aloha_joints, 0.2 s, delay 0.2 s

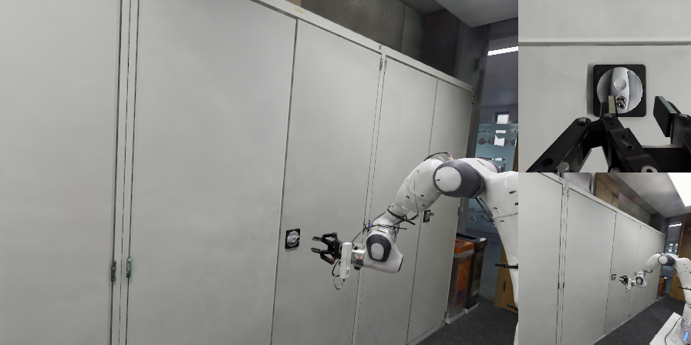R joints 1 25 -8 -122 146 117 -69, 739 20 248, 92 40 -1, 1 0 100, 41. Camera -141 988 650, 80 -59 -8, -58 -81 7
[0.020, 0.430, -0.147, -2.129, 2.553, 2.038, -1.196, 0.47]

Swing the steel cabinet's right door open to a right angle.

[0.055, 0.465, -0.126, -2.075, 2.729, 2.106, -1.286, 0.47]
